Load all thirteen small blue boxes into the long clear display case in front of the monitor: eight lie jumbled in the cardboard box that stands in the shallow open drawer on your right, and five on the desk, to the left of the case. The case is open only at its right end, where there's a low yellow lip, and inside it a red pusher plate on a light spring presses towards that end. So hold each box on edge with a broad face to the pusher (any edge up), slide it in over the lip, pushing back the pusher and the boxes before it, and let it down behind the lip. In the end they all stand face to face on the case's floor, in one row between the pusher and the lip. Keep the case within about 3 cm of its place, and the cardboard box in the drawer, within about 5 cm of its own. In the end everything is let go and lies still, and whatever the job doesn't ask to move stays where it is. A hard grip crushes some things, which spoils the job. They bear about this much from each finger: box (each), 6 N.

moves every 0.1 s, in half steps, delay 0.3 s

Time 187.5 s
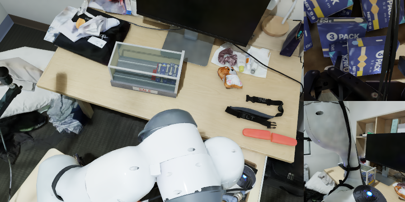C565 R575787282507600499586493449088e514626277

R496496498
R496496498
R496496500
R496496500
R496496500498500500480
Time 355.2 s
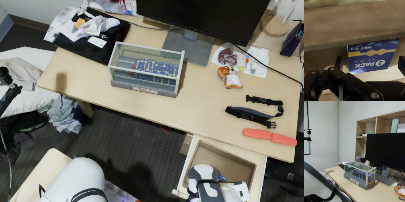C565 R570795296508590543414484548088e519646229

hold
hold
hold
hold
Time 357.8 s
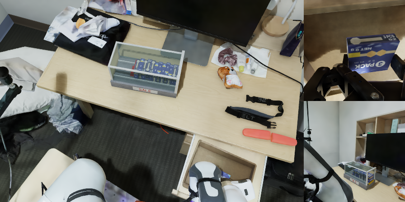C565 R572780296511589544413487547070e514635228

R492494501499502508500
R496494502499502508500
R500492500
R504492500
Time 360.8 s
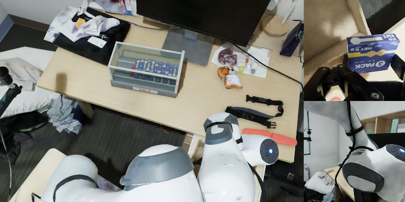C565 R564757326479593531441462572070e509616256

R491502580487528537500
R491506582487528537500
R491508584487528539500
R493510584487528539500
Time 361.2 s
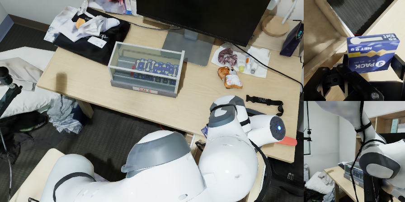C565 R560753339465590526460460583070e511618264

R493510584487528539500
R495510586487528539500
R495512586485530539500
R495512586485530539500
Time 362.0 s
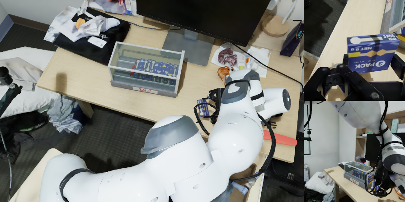C565 R553750365440575527498465594070e519635278

R496516588485530539500
R496516592487530539500
R496516592486530541500
R498520592486530541500
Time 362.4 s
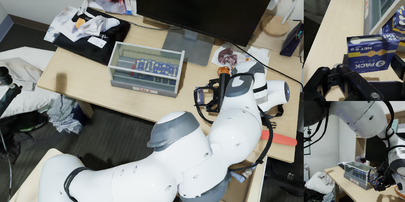C565 R551749377431566530516474595070e521646285

R502524593486530541500
R500534590489534539500
R497542584489534535500
R496542568491532529500
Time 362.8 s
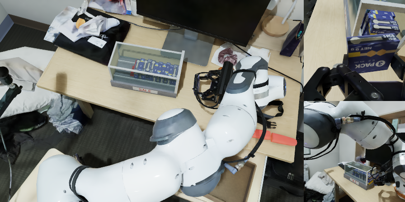C565 R548749390424554534532486594070e521660292

R490536547494522522500
R485528533495512514500
R484520523497508510500
R484516519497504506500
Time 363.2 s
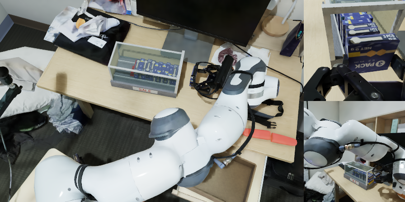C565 R546753401422546542545495589070e519672298

R485516515497504506500
R487518511498504504500
R487520511498504504500
R487520509498504504500
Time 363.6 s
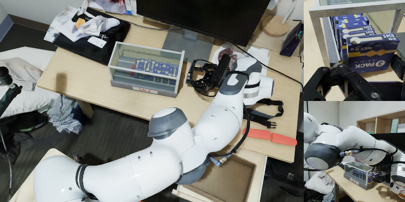C565 R542754404420543543546498589070e518676300

R487522511498504504500
R491520507498504504500
R495520506498506504500
R500518504498506504500
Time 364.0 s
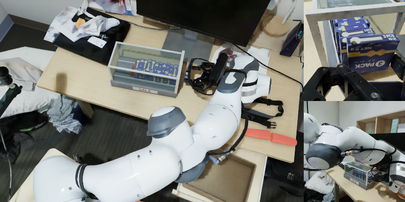C565 R540754406420543542545498589070e517676301

R504516502498506502500
R504516502498506502500
R504516502498506502500
R504516502498506502500
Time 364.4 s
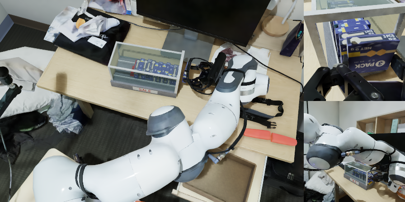C565 R539755406419542541545499589070e517676301

R506514503
R504508500
R504502500
R504498498
hold
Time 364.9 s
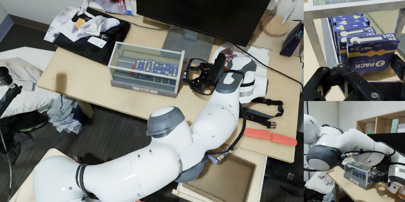C565 R539757407420542542547500588070e517677301

hold
hold
hold
hold
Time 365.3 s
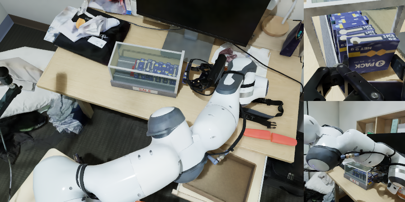C565 R539757407420542543547500588070e517677301

R478502504500494500500
R461506507500488500500
R459506507500486500500
R453508504500484500500
R454508498500482500500
R460508493500482500500
R465510491500484498500
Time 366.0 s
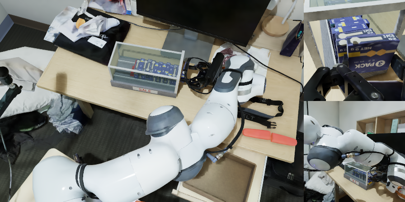C565 R535757409419542541545500589070e516677303

R469510491500484498500
R469510491500486498500
R469508491502484498500
R469508491502484498500
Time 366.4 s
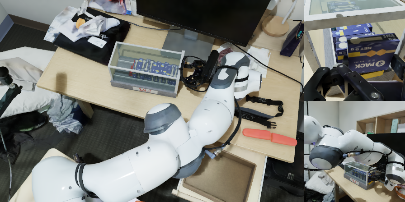C565 R531757410417541538542501591070e515677304

R469508491502484498500
R475508490500488498500
R481508488500488498500
R485508487500490498500
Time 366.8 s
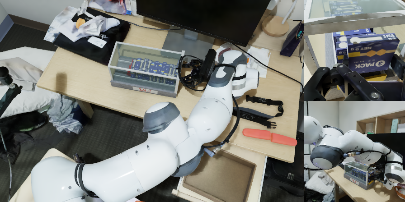C565 R529757410416541535539500592070e514677305

R487508487500490498500
R487508487500490498500
R487508487500490498500
R489506489502492498500
R491504493
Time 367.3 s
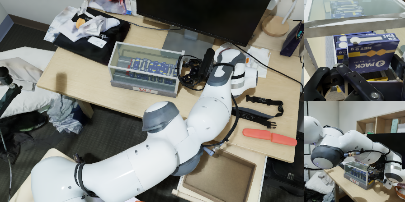C565 R528757410416542534538501593070e514677306

R494502495
R496502498e495502506
Re495502506
hold
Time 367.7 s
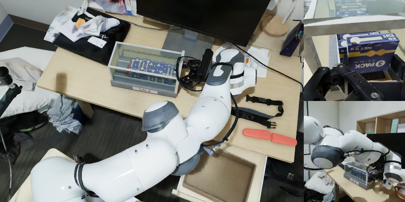C565 R526758409415542531535499594070e514678306

hold
R502496502
R504496502
R504496502
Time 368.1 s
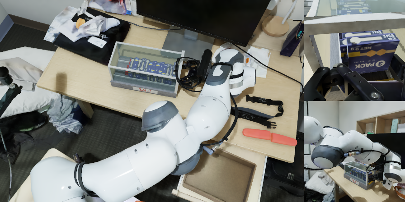C565 R526758409415542531534499594070e513678306

R504494502
R502494500
R502494500
R502496498
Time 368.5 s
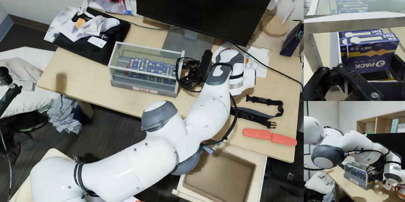C565 R526759409415542531534499594070e513678306

hold
hold
hold
R502508496
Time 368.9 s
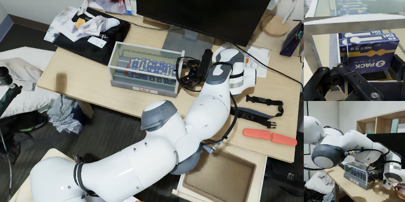C565 R526758409415542531534499594070e513678306

R504514496498502502500
R506520497500504502500
R508522499
R506524497
R506528495
R506528495
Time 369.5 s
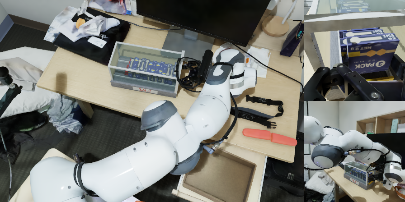C565 R527759408415542531535500594070e513678306

R508524497
R508520499
R508516503
R508514503
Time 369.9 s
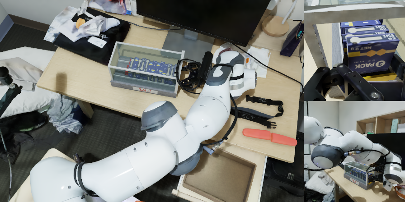C565 R527761407415543531534501594070e513678306

R508514503e498514502
R506512505
R506512503
R502510504
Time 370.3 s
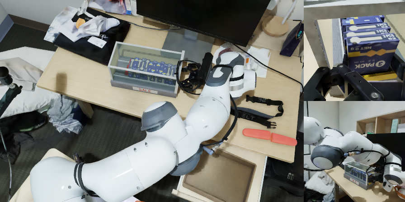C565 R527761407415542531535501594070e513679306

R500506504
R499506506
R500506504
R500504504e500500500
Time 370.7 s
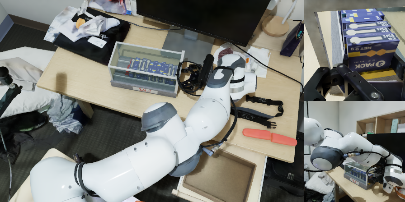C565 R528762407415541533536500593070e513680306

R500504502
R500504500
hold
hold
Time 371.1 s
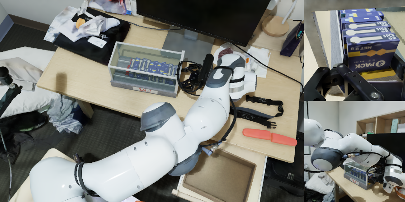C565 R528762407415541533536499593070e513681306

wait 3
R504500502498502500506
R508500503498502500506
R518498500498504500505
R526492498498508500500
R545482488498510500500
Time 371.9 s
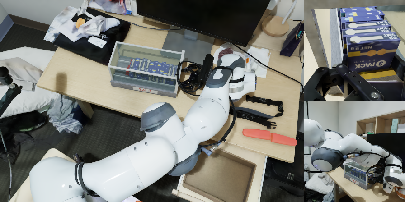C565 R528763407415541533536499593076e513682306

R558474483498514500500
R554472483498512500500
R550468482498512502512
R541466486498512502512
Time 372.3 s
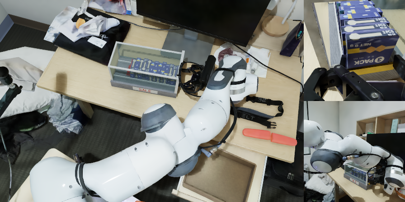C565 R532763406416542536539499592076e513682305

R533464489498510502509
R529464490498510502500
R523466494498508502500
R514470495498508502500
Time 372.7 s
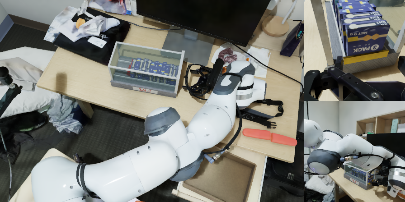C565 R539762403418542539543499590088e515682303

R512470495498506502500
R511470493
R513468493
R513468491
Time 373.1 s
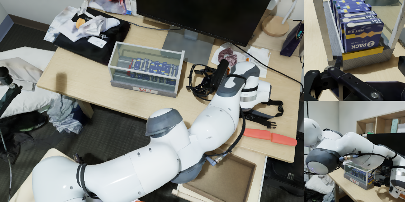C565 R542760402420542542546499589088e516681301

R509472493
R505472494
R502474496
R500474496
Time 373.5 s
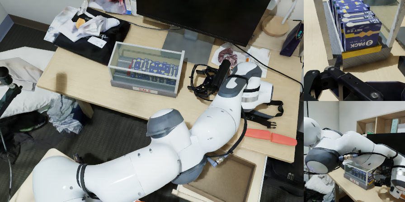C565 R544759402420543543547498588088e516680301

R500474496
R500474496
R500476496
R499484494
R497492494
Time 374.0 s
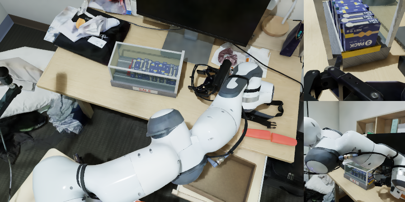C565 R545758402420542543547499588088e517680300

R495498494
R494502495
R496504498
hold
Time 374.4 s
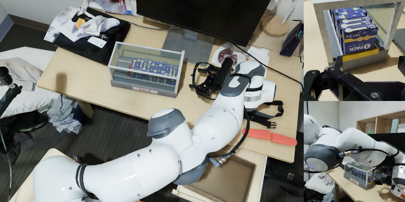C565 R545756401420542543548500588088e517678300

hold
hold
hold
hold
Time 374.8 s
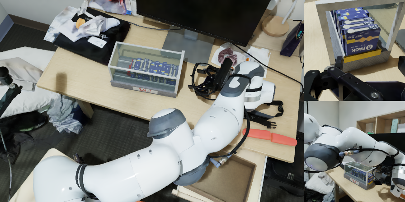C565 R544756401420542543547501588088e518677300

hold
hold
hold
hold
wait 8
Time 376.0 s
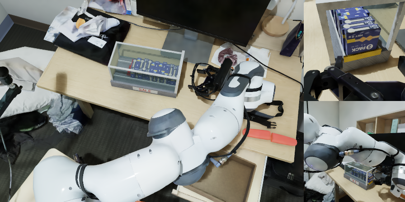C565 R544756401420542543547500588088e518677300

hold
hold
hold
hold
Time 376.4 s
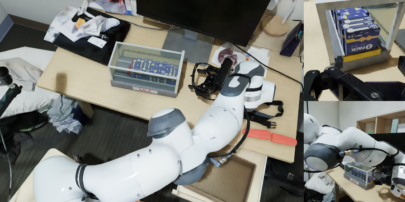C565 R544756401420542543547500588088e517677300

done
